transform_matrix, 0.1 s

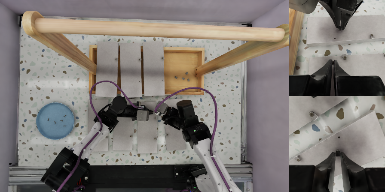R 278 -197 44, 16 34 -93, 86 -50 -3, 9. L 305 -95 51, -10 -97 -23, -99 9 8, 5. Camera 378 -20 900, 1 -6 -100, -2 -100 5
right matrix: 0.475 0.865 0.162 0.278 0.794 -0.501 0.343 -0.197 0.378 -0.034 -0.925 0.044; gripper: 0.009
left matrix: 0.056 -0.993 -0.105 0.305 -0.239 0.088 -0.967 -0.095 0.969 0.080 -0.233 0.051; gripper: 0.005

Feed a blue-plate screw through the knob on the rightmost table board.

right matrix: 0.441 0.873 0.207 0.289 0.777 -0.487 0.399 -0.186 0.449 -0.015 -0.894 0.048; gripper: 0.003
left matrix: 0.010 -0.998 -0.069 0.318 -0.193 0.066 -0.979 -0.109 0.981 0.023 -0.192 0.070; gripper: 0.000
